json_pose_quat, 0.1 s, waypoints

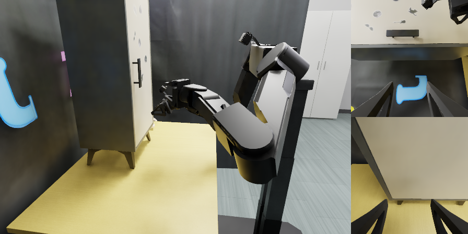R 506 -110 322, 91 1 -41, 0 -100 -1, 64. L 395 123 493, 79 -61 1, 1 0 -100, 49. Camera 242 985 698, 13 -93 -34, -99 -14 0
{"right": {"position": [0.506, -0.110, 0.322], "rotation": [0.005, -0.841, 0.001, -0.542], "gripper": 0.064}, "left": {"position": [0.395, 0.123, 0.493], "rotation": [0.315, -0.308, 0.633, -0.636], "gripper": 0.049}}

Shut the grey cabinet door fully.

{"right": {"position": [0.504, -0.112, 0.317], "rotation": [-0.001, -0.843, -0.002, -0.538]}, "left": {"position": [0.395, 0.124, 0.493], "rotation": [0.312, -0.311, 0.636, -0.634], "gripper": 0.050}}
